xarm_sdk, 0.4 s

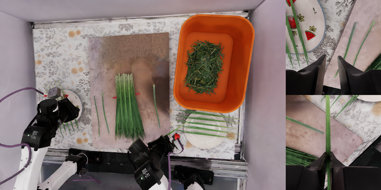R 210 -119 124, 29 -31 -91, -76 -65 -3, 7. L 300 311 131, 32 16 -93, 43 -90 0, 21. Camera 477 -119 872, -10 14 -99, 9 -98 -15
right.set_servo_cartesian([210.2, -118.6, 124.2, -178.2, -25.0, -50.5])
right.set_gripper_position(65)
left.set_servo_cartesian([300.3, 311.5, 131.2, -179.8, -20.9, 25.3])
left.set_gripper_position(202)

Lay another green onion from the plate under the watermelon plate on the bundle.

right.set_servo_cartesian([274.2, 16.0, 125.5, -178.0, -25.0, -17.3])
right.set_gripper_position(56)
left.set_servo_cartesian([294.4, 415.6, 96.4, -180.5, -24.3, 29.0])
left.set_gripper_position(211)
